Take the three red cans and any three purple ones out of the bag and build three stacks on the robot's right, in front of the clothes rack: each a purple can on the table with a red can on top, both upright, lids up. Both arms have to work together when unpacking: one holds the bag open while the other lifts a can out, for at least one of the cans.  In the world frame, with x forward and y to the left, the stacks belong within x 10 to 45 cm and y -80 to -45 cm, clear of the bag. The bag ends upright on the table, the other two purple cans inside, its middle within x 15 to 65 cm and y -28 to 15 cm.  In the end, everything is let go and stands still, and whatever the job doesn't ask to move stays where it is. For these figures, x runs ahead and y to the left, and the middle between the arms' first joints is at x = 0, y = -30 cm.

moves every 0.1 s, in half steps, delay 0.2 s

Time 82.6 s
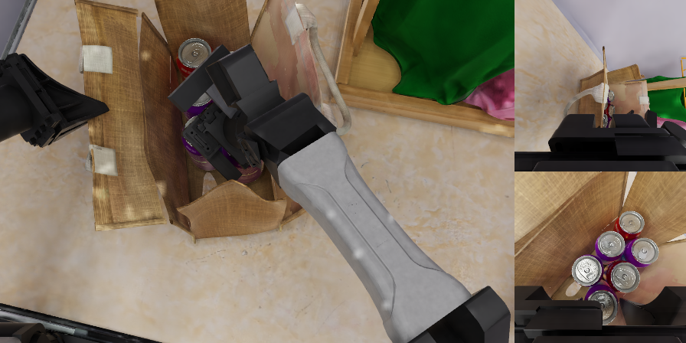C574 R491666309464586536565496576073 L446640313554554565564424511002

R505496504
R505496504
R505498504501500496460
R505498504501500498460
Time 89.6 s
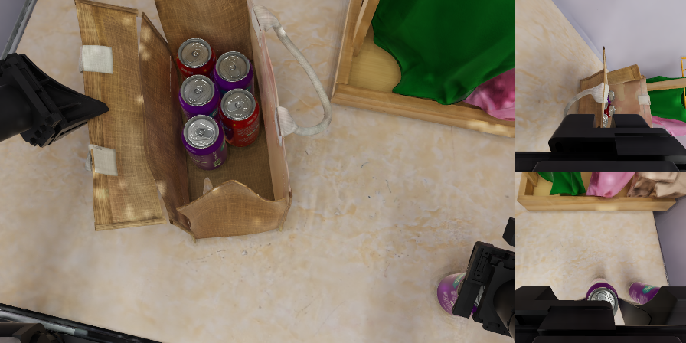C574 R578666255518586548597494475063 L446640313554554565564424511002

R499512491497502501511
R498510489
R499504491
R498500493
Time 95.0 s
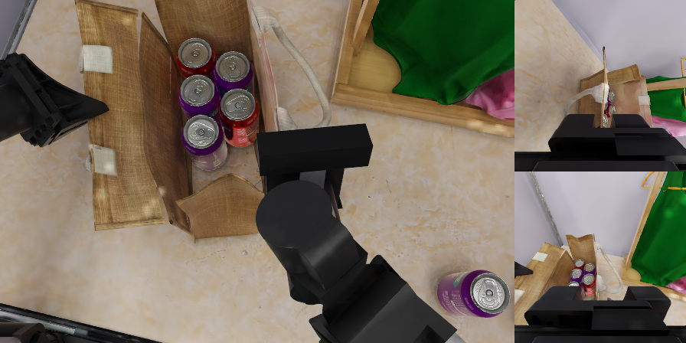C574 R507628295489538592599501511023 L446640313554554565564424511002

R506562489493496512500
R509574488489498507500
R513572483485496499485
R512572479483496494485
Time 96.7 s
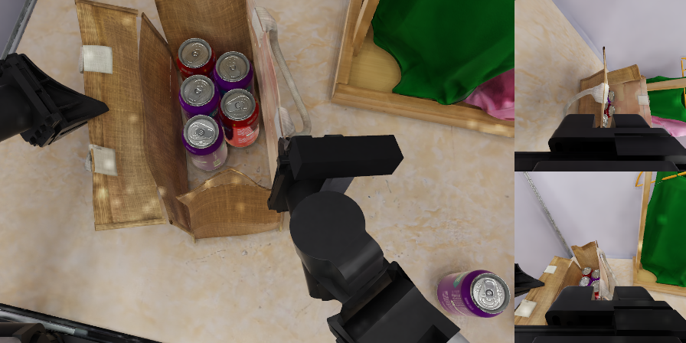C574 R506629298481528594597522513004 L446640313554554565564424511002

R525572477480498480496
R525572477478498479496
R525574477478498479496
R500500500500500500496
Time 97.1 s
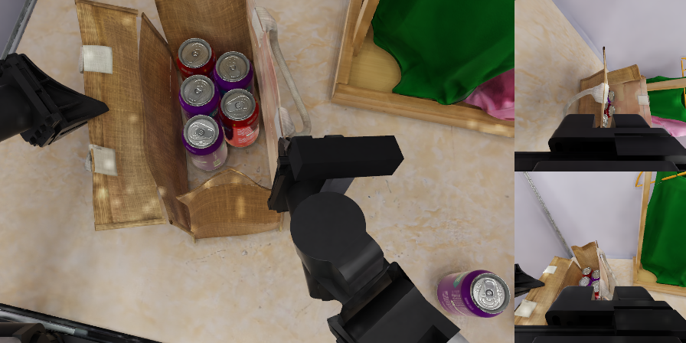C574 R506629298481528594597522513004 L446640313554554565564424511002

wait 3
R506500489 L502500490
R512500479 L503500480
R519498466 L505500468
R524496458 L507502458
R525496460 L507500462
R528496459 L507500464
R527496461 L508500467
R528496457 L509500465
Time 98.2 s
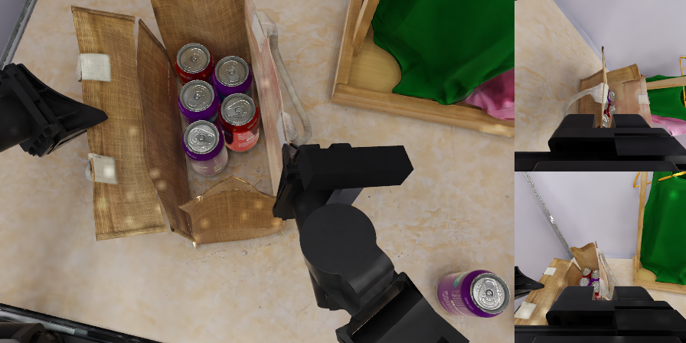C574 R507629296480527594596524514004 L446640310553554566564424511003

R525494460 L508500467
R525494462 L507500469
R526494463 L507500469
R527492461 L508500467
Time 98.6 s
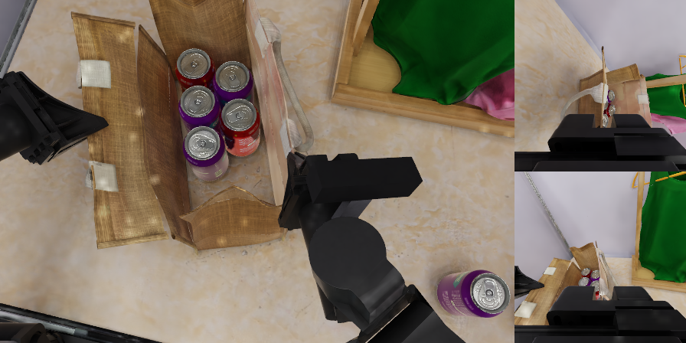C574 R508629293479527594596524514003 L446640308553553566564424511003

R526492465 L507500469
R521492472 L508500473
R515488478 L509502476
R511488481 L508502477
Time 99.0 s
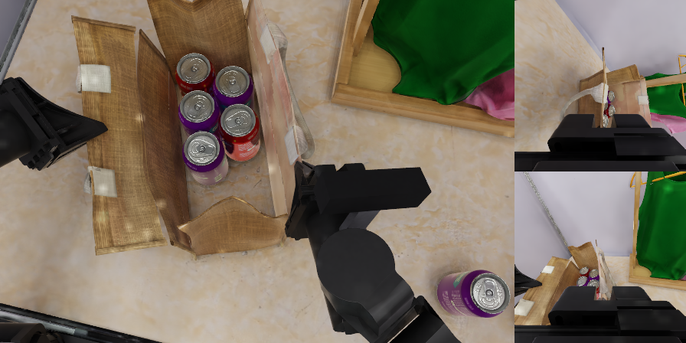C574 R510629290480528594596523513001 L446640306553553566564424511003

R511488481 L508502477
R511488481 L508502477
R511488483 L508502479
R508486490 L505504485
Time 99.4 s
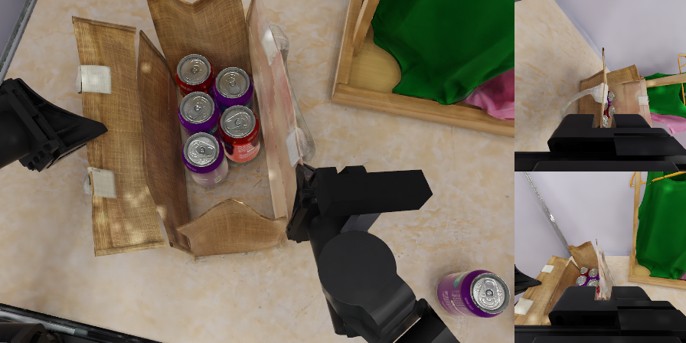C574 R511629289480529594596523513001 L446640305552553567564424510003

R505486498 L505504491
R501486503 L504504495
R501486503 L504504495
R501486504 L504504495
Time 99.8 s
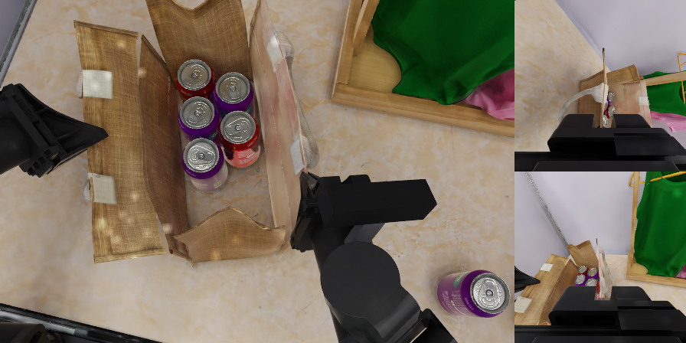C574 R512629287481530593597521513001 L447640304552553566564424510003

R501486504 L504504495
R501486504 L504504495
R501486504 L504504495
R501488504 L503504497
R499488504 L501504496
R499488504 L501504496
R499488504 L501504496
R499488504 L501504496
R499488504 L501504496
R499488504 L501504496
R499488504 L501504496
R499488504 L501504496
R504488489 L504504482
R510488474 L507502470
R515490454 L508502454
R518490445 L511502447
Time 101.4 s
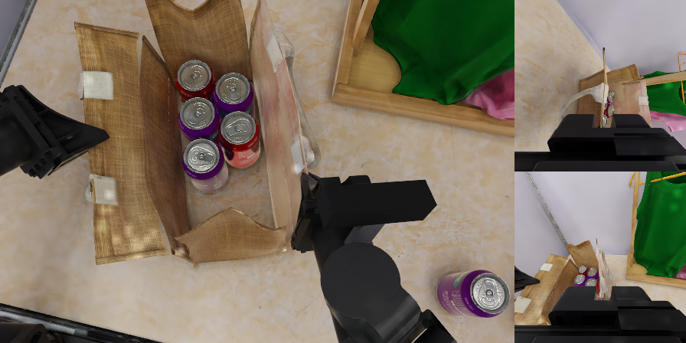C574 R512629286481530593597520513001 L447640303553553566564424511003

R521490444 L508500448
R517492447500502506499 L506500455
R513494464502504507499 L499500474502494505498
R509494469502504507499 L495500483504492506498
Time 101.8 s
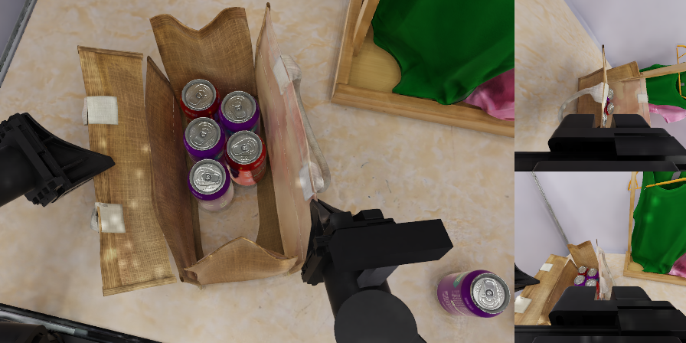C574 R515628278480529594597518515001 L450640293556554563562422510003

R508494473501504509499 L493500491504492506498
R507496475501504509499 L492500493506492507498
R508496477498504510499 L491498495506492507498
R504494482499504508499 L489498500506490507498
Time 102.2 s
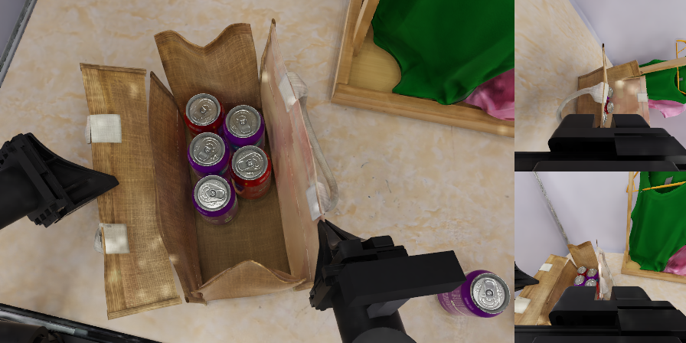C574 R517628273480529594597517515001 L452640287557554562562422511003

R504494484499504508499 L488498504505490508498
R503494486501504509499 L488498504507490509498
R505494485500504511499 L488498504507490509498
R505494485500504511499 L488498504508490507498
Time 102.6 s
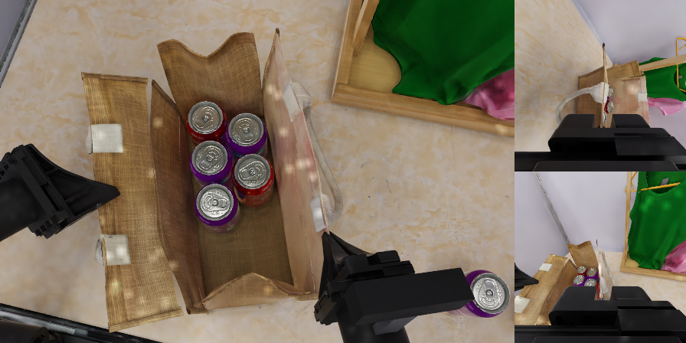C574 R518628269481529594597517515001 L453640284558554561561422511003

R502494490501504509499 L488498510508490507498
R499494496501504509499 L486498516508490507498
R498494499501504509499 L484498520507490509498
R497494501501502509499 L484498520507490509498
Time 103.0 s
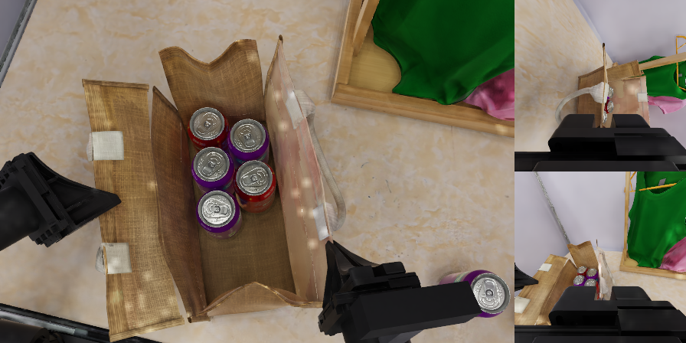C574 R519628267481529594597517515001 L453640281558554561561422511003

R497494501501502509499 L486498520507490509498
R497494501501502509499 L484498520508490507498
R497494501501502509499 L484498520508490507498
R497494501501502509499 L487498519508492507498
R497494501502502507499 L487498519506492507498
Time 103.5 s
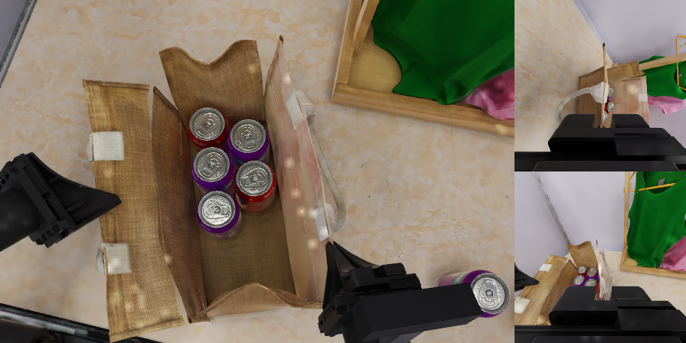C574 R519628266481529594597518514001 L453640281558554561562422511003

R497494503 L487498517506492507498
R497494503 L489498517506492507498
R499494504 L490496516507494505498
R499494504 L490496516505494504498
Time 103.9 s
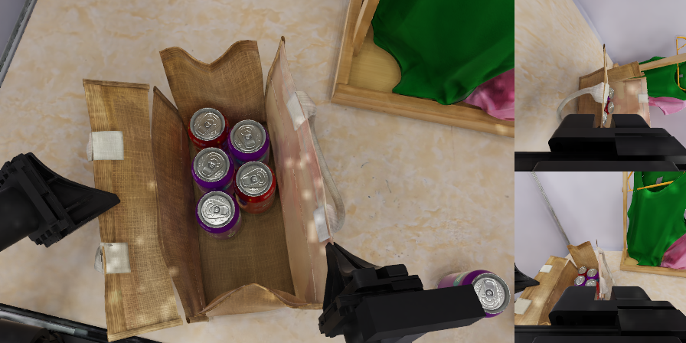C574 R519628266481529594597520514001 L453640282557554562562422511002

R499494504 L493496514505496504498
R497494501 L493496512505496504498
R497494501 L493496512505496504498
R497494501 L496498511
